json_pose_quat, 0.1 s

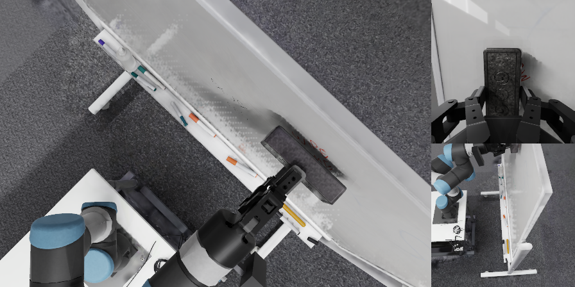R 576 -149 944, 98 0 21, 21 0 -98, 49. Camera 510 -68 1471, 5 5 -100, 69 -72 0
{"arm": {"position": [0.576, -0.149, 0.944], "rotation": [0.550, -0.443, 0.445, -0.551], "gripper": 0.049}}

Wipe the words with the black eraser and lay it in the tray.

{"arm": {"position": [0.584, -0.151, 0.942], "rotation": [0.550, -0.443, 0.446, -0.551], "gripper": 0.009}}
